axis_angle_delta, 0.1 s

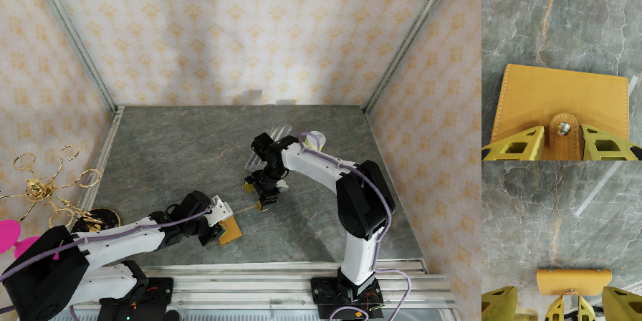R 262 -37 65, -22 37 -90, -88 -48 2, 57. L 185 70 31, 27 -55 -79, -85 -53 7, 20. Camera -100 21 829, 56 -2 -83, 0 -100 2

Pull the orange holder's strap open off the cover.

right position: 0.0 0.0 0.0; rotation: 0.67 0.74 0.08 0.1; gripper: 5.6
left position: 1.2 0.7 -0.1; rotation: 0.27 -0.75 0.61 4.9; gripper: 1.6
